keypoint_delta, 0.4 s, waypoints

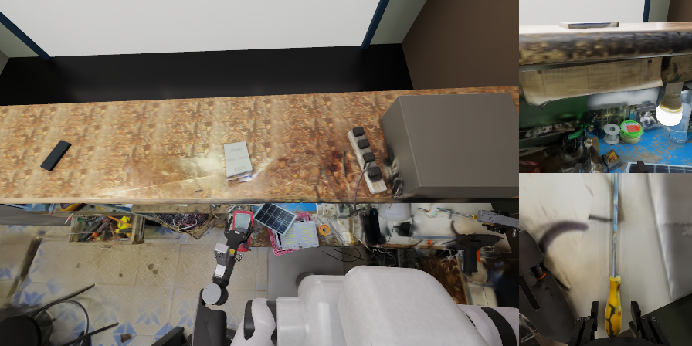R 900 1011 146, 7 96 27, 29 -28 92, 39. L -125 887 129, 25 27 93, 97 -1 -26, 70. Camera 1074, -5 94 35, 100 6 0

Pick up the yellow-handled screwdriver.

R500504500502498506498502494
